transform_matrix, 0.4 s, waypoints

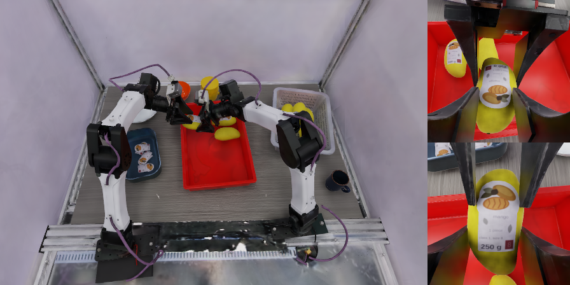R 415 15 140, 12 89 -44, 99 -12 4, 54. L 423 45 181, -13 -95 -27, -99 11 8, 41. Camera -162 21 923, 52 -6 -85, -11 -99 0
right matrix: 0.015 0.992 0.122 0.415 0.446 -0.116 0.888 0.015 0.895 0.041 -0.444 0.140; gripper: 0.054
left matrix: 0.042 -0.991 -0.130 0.423 -0.276 0.113 -0.955 0.045 0.960 0.076 -0.268 0.181; gripper: 0.041

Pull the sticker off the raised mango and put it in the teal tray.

right matrix: 0.045 0.986 0.160 0.414 0.450 -0.163 0.878 0.003 0.892 0.033 -0.451 0.142; gripper: 0.014
left matrix: 0.027 -0.992 -0.122 0.421 -0.283 0.109 -0.953 0.081 0.959 0.061 -0.278 0.217; gripper: 0.000
